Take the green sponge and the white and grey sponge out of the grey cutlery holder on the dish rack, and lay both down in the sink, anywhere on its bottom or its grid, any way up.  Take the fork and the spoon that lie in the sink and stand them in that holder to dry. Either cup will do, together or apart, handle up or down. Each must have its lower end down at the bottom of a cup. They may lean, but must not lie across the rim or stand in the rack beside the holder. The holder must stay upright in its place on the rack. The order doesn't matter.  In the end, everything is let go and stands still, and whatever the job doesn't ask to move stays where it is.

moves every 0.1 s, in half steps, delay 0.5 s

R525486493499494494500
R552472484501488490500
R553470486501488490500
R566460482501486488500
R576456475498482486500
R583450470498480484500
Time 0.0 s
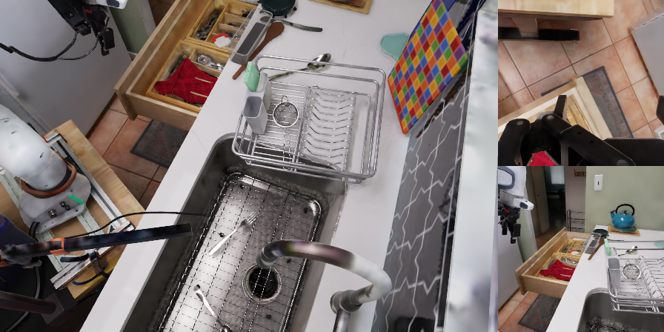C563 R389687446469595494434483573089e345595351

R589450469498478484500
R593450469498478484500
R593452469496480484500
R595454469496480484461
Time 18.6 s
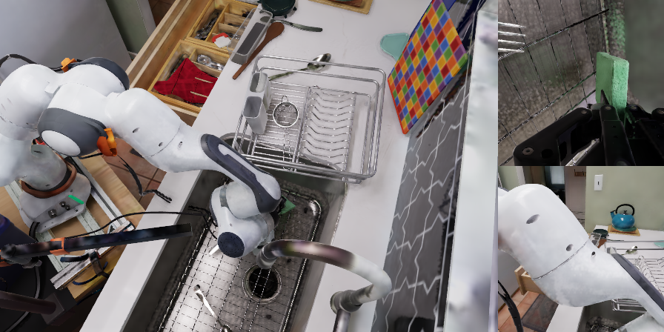C563 R531760346541573554546432557011e425634352

hold
hold
hold
hold
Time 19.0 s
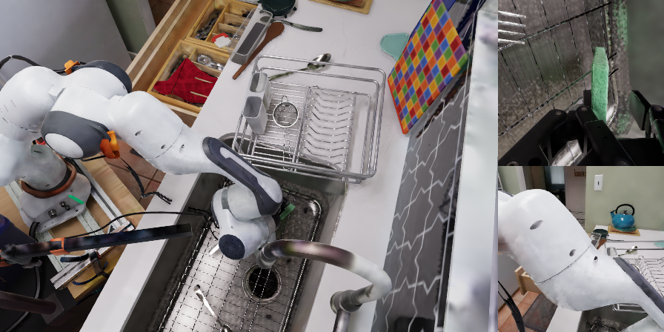C563 R532761345542573554545431557046e426636352

hold
hold
hold
hold
R498498502
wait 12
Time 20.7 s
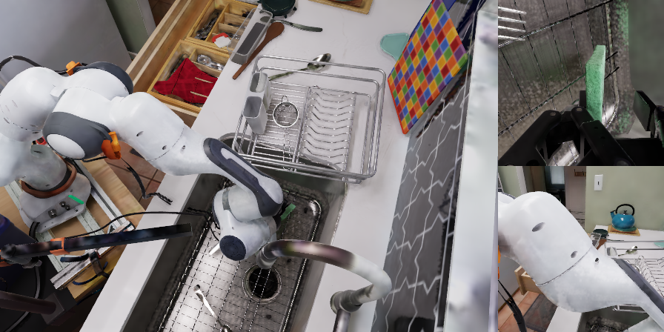C563 R533762345542573554545431557050e426636352

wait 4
R482488480496502502500
R465476458495502505500
R462474454495502505500
R451480443489500509500
R441490440486498514500
R434498433482498518500
R450502451486498514500
R452508449484500514500
R449516446480500516500
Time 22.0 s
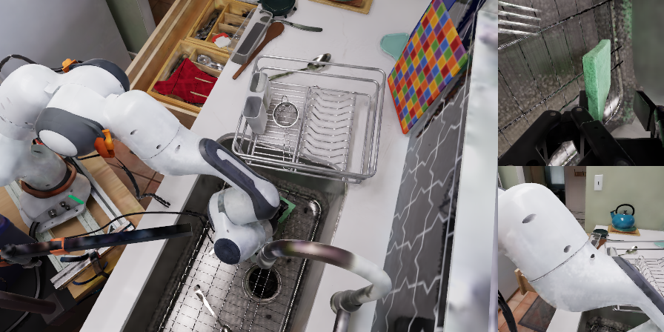C563 R530759339543574552547433558050e424633351

R442524432474500519500
R458520449478500515500
R457520445478500515500
R455522439476502517500
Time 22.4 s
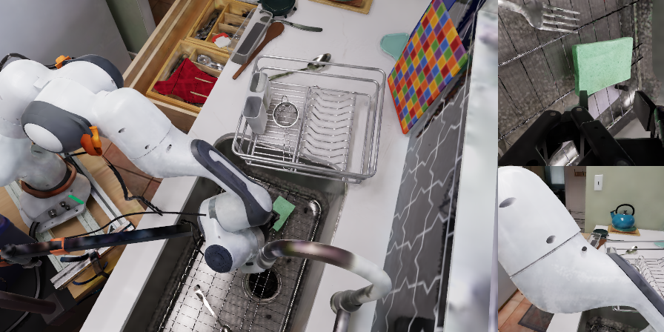C563 R522758330538579547551439561050e422629351

R447524426472502519500
R461518442478500515500
R463518440478500515488
R462518432478502517488
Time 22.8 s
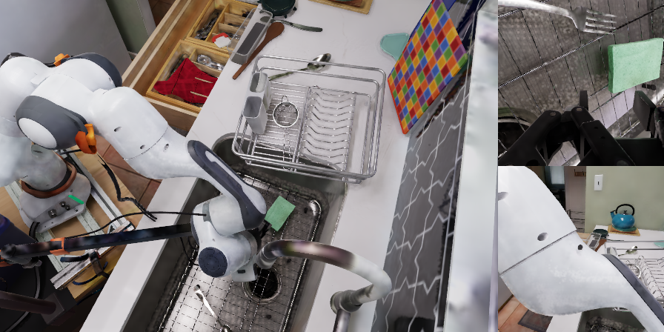C563 R514760322533585540555448565050e421628351

R456520419474502519491
R470518435478502515500
R472520431478502515500
R469522425476502517500
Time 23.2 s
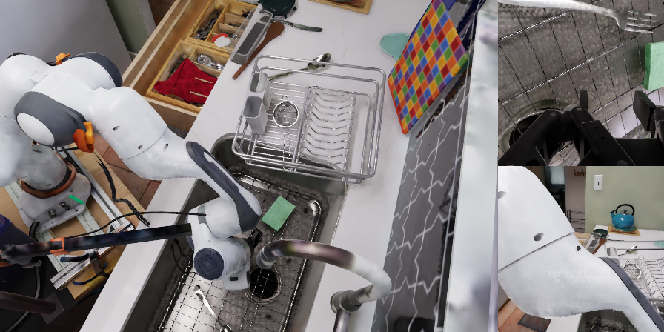C563 R507763313526591532560458569048e421628352

R463524412474504519500
R476522428478502515500
R477522424478502515500
R476520418478504515500
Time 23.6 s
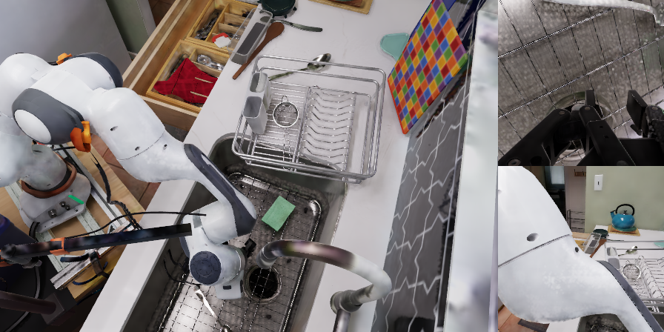C563 R500764304521595525564468570038e421628352

R473518405476504519500
R485518423480502514500
R488516419480502514500
R492514412478502515500
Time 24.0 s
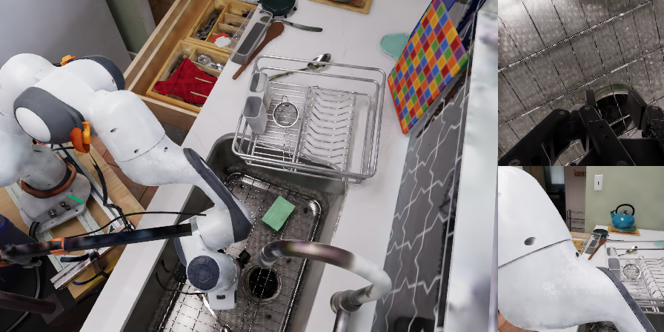C563 R494765294515597517568478570038e421628352

R489512405478504517500
R497514420480502514500
R500514428482502514500
R503514437486500514500
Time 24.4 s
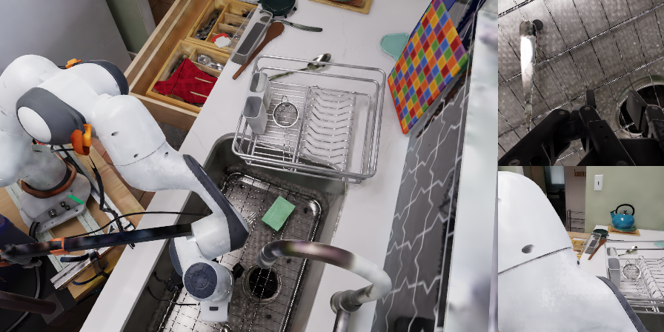C563 R488765284509599510572487568038e422630352

R505512441485500512500
R506512445487500512500
R507512453489498511500
R507512459491498511500
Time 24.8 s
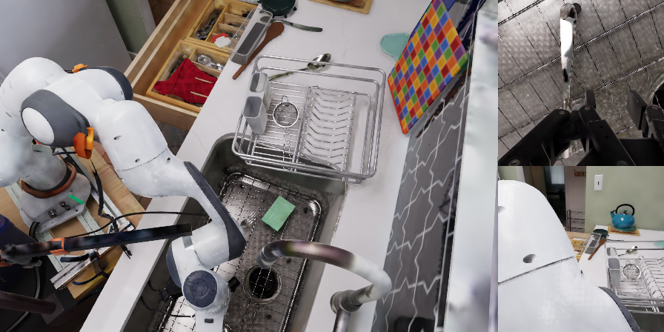C563 R484765274503600503575496566038e424632351

R508512463493498509500
R508510465493498509500
R508510465493496509500
R508510465493496509500
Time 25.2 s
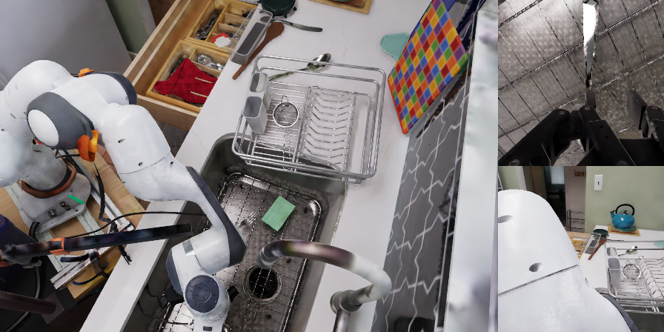C563 R482765267500600498577501564038e425634351

R511512471495496509500
R511512477495496507500
R514512480497496506500
R514512482497496506500
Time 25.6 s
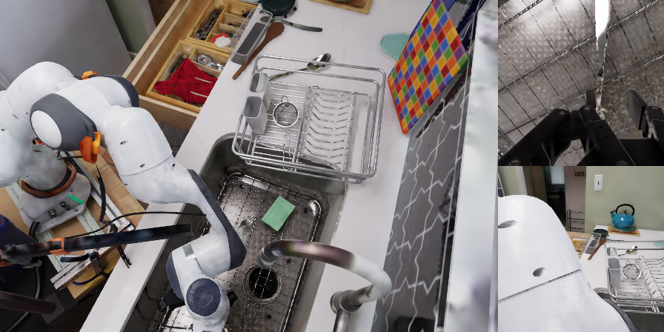C563 R481765264498600496578504563038e426636350

R514512482497496506500
R514512482497494506500
R514512482496496504500
R513510486
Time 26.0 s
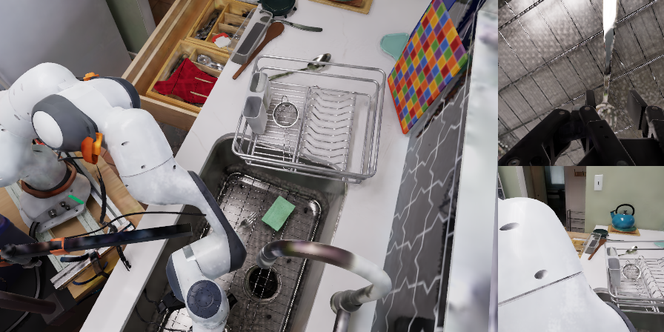C563 R480765262497600495578506562038e426637350

R509506493
R506502499
R504498504
R503496506
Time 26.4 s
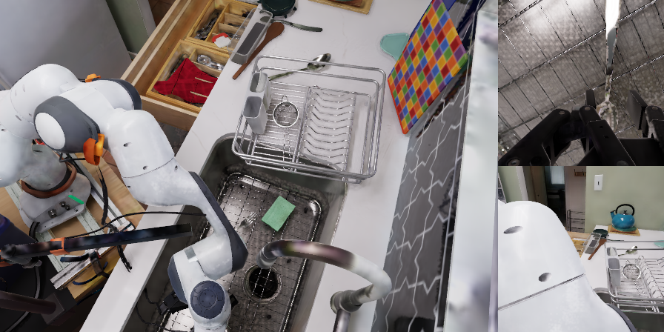C563 R481765261495600494577508563038e427638350

R501496506
R499496506
R499496506
R498496504
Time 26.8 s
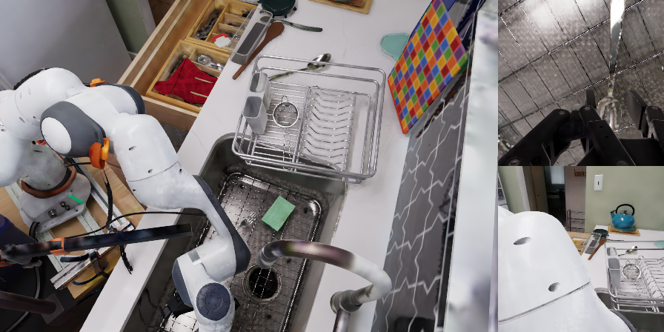C563 R482767259494600492577510563038e428640349

R498496504
R498496504
R498496504
R496496504
R496498504
R494498503
R494500503
R496500502
hold
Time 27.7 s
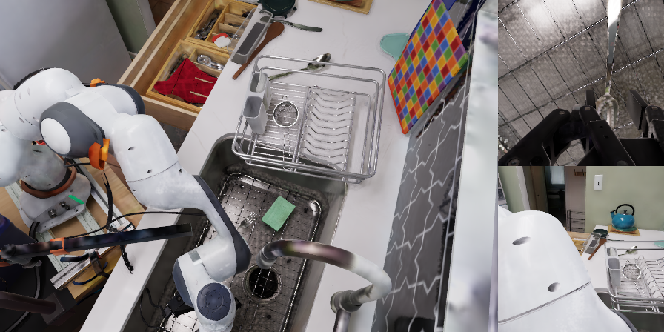C563 R483766260494600493577509563038e428640349

hold
hold
hold
R500506502502500502500
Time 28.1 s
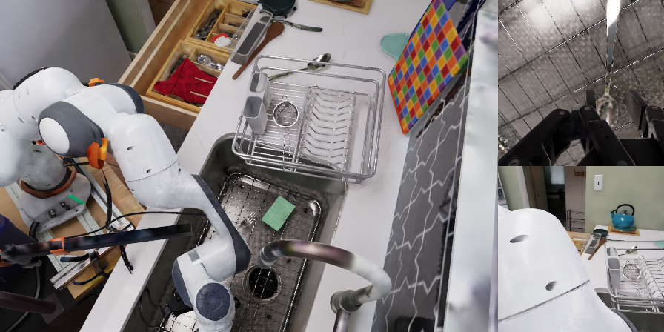C563 R482766260494600493577509563038e428640349

R502510504504502504500
R502510504
R504514500
R507518495
R507518493
R507522491
R507524489
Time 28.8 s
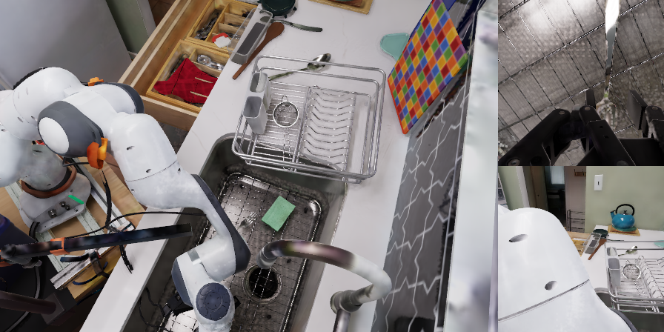C563 R482766261493600495577509563038e428639349

R507524487
R506526485
R508530483
R508528483
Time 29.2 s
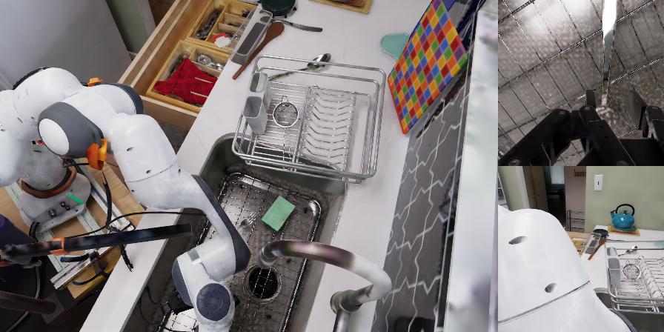C563 R481768262493600496577508563038e428640348

R510530481
R512532480
R514530478
R516532478
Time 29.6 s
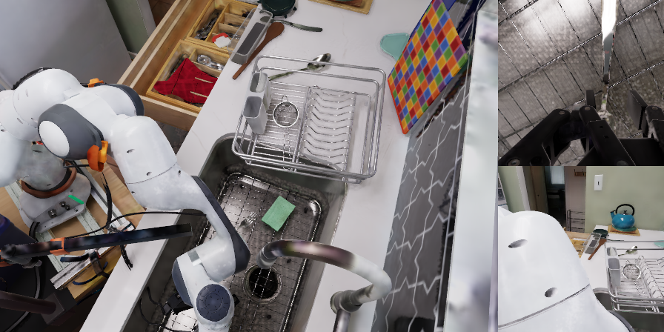C563 R481769263493600497577507563038e428640348

R515534476
R515530476
R515532476
R515534476
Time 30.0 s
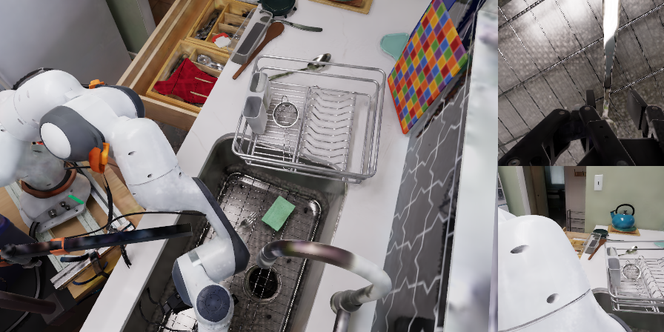C563 R480771264492600498577508563038e428641347

R518530478
R518532478
R518534478
R516534478
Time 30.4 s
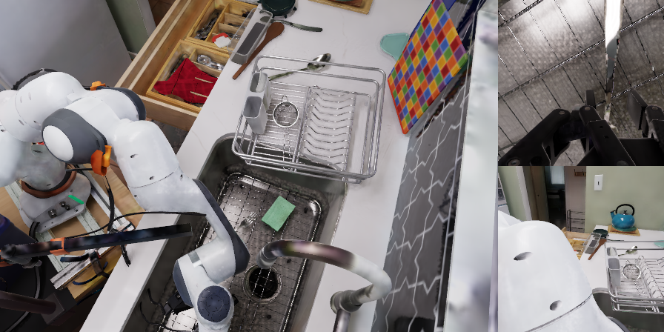C563 R480773264491600498577508563038e428642347

R500500500500500500500
hold
hold
hold
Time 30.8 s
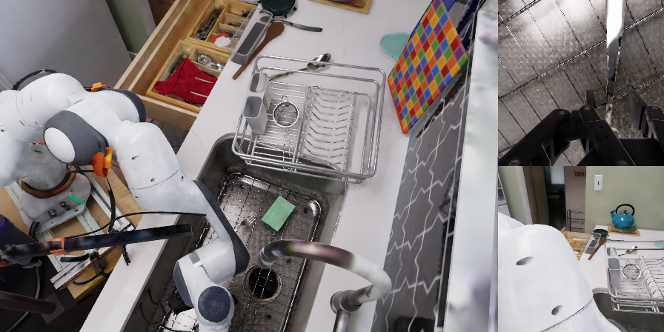C563 R480774263491600498577508563038e429643346

R500504500500500500482
R500506500500500500482
R498506500500500500466
R498508500500500500475
R498508498500500500484
R500508498500500500493
R500506498500500500493
R500506498500500500493
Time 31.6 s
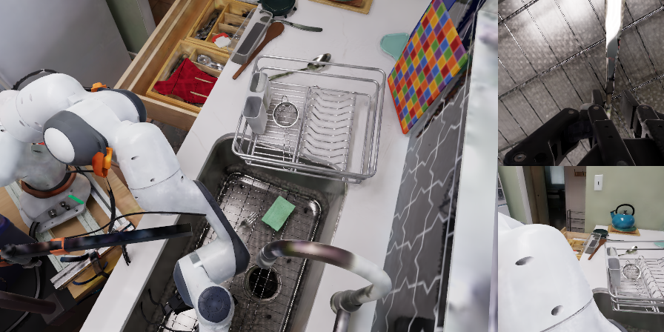C563 R480774263492600498577508563020e429643346

R500506498
R500506498
R500506498
R500506498
R500488500
R502470502
